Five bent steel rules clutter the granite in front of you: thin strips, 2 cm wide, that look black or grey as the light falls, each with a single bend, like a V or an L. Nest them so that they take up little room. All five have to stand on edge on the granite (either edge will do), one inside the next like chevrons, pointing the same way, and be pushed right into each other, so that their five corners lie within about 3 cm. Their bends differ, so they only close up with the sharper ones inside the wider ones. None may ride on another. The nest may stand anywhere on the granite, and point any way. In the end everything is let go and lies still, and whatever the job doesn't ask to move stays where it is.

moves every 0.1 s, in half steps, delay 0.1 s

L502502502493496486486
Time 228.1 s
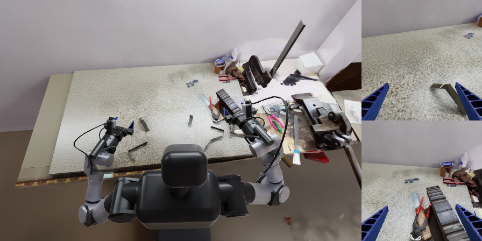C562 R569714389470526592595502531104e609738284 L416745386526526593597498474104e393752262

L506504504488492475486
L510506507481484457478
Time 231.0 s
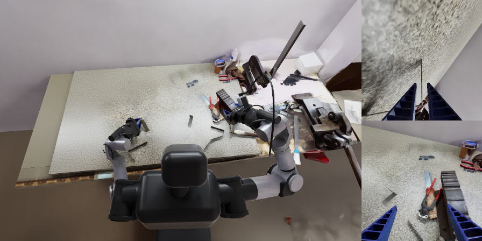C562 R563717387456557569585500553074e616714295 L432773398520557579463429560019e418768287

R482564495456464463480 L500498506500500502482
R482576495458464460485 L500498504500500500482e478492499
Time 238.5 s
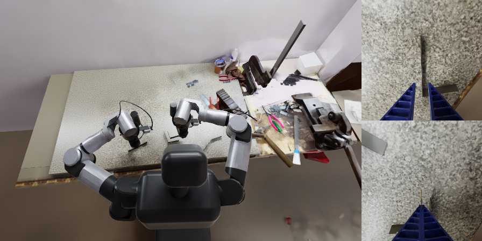C562 R497769367500600501528501404002e561692344 L430767352500600499547499412022e384708314

Re498512502 Le496482496
Re498512502 Le498482496
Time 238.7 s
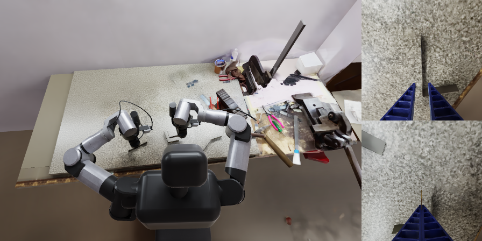C562 R496769368500600502525502403002e561692344 L430767352500600499547499412022e384707314

R498502496
hold
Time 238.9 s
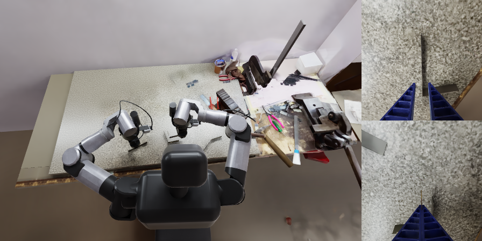C562 R496769368500600502526502403002e561693344 L430767352500600500547500412022e384706313

hold
hold
hold
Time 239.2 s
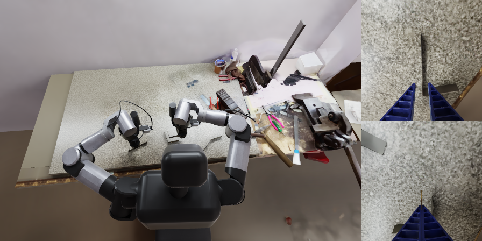C562 R496769368500600502526502403002e561693344 L430767352500600500547500412022e384706313

hold
hold
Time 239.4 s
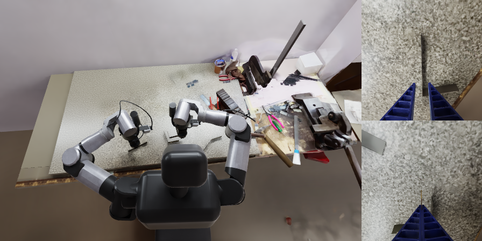C562 R496769367500600501526501403002e561693344 L430767352500600500547500412022e384705313

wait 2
R500512500 L502526500
R498526498 L502550500
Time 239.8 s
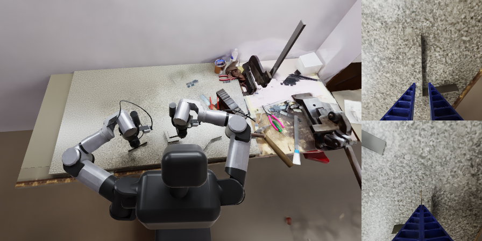C562 R496769367500600501526502403002e561693344 L430767352500600500547500412022e384705313

R498534498 L502554494
R500534498 L500544496e496496496
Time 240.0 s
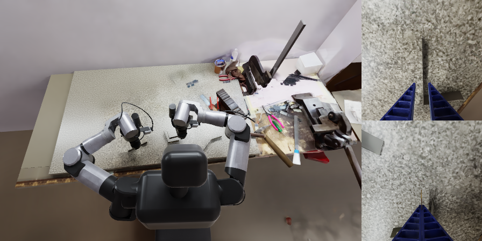C562 R496772367500600502526502403002e561695345 L430773352500600500547500412022e383707313

R502526500 L500526496e496484496
R502518500 L496508498
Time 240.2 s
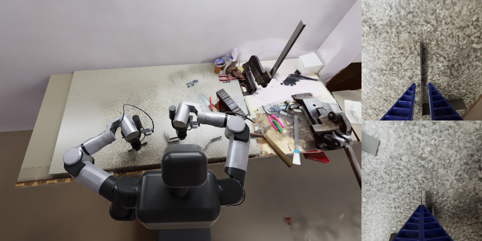C562 R496775367500600502526502403002e561696345 L430777352500600500547500412022e383707313

R500510500500500500514 L500500500500498500479
R500504500500500500507 L500500500500498500479
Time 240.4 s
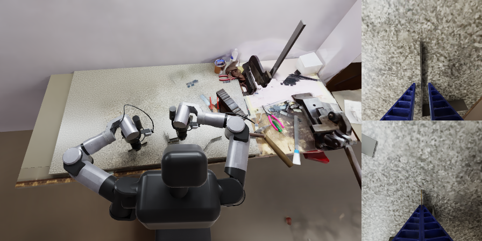C562 R496777367500600501526502403004e561697345 L430778351500600500547500412016e383706313

L500500502500500500492
R500498500 Le500484500
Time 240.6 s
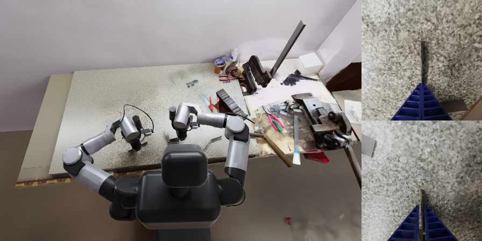C562 R496777367500600501526501403009e561697345 L430778351500600500547499412003e383706313

R500476500 L500488500e498476500
R500456500 L498476500
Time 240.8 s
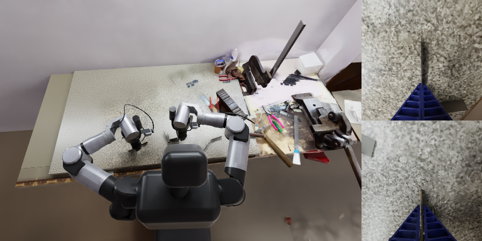C562 R496776367500600501526501403008e561697345 L430777352500600499547499412003e383705313

R504448504 L500456502
R510452501500496500500 L500438502
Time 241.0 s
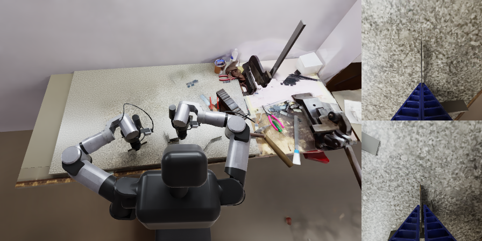C562 R496772367500600501526501403008e561694344 L430774351500600499547499412003e383703313

R532468494500486500500 L500458504
R549480487500478500500 L500488504
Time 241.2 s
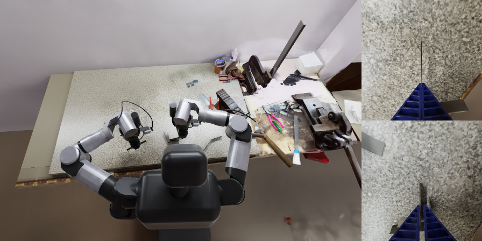C562 R497768367500600501527501404008e561693344 L430769351500600499547499412003e383701313

R577488477498470500507 Le500480496
R592490470498462500507e587508473 Le500476496
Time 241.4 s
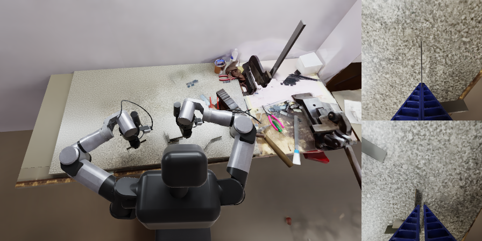C562 R502766366500600501535501406008e566691343 L430768352500600500547500412003e383700313

R600496470498462500509e588512467
R596500470500462500505
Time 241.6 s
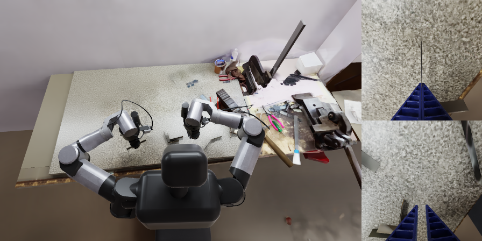C562 R515765362500600501551501414015e578692339 L430768352500600500547500412003e383698313

R598504470500462500507
R596510468498460500505
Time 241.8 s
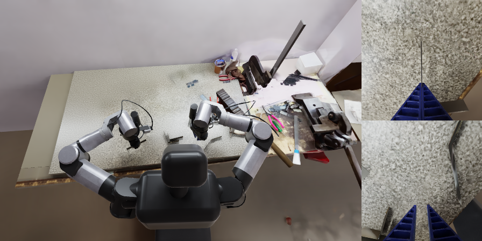C562 R525765359500600501563501423019e587692335 L430768352500600500547499412003e383698313

R577512475498470500500
R555510481498480500500 Le500482496
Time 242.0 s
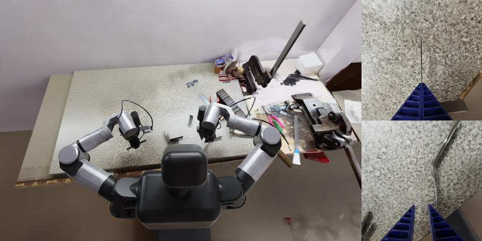C562 R535766357500600500574500432023e594692330 L430768352500600499547499412003e383697313

R525504490500490500500 Le500484496
R506502496
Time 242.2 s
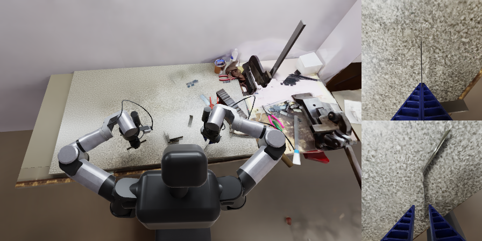C562 R539767355500600500577500437023e597692327 L431768352501600499547499412003e384696312

hold
hold
